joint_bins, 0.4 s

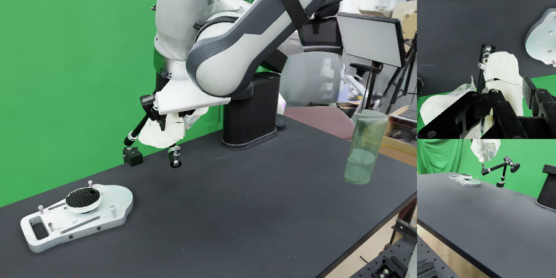R joints 29 -5 -10 -137 -31 153 56, 547 162 277, 43 -10 -90, 23 97 0, 26. Camera -80 487 596, 73 -51 -46, -57 -82 0

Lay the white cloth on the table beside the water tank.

122 128 134 128 130 128 127 0
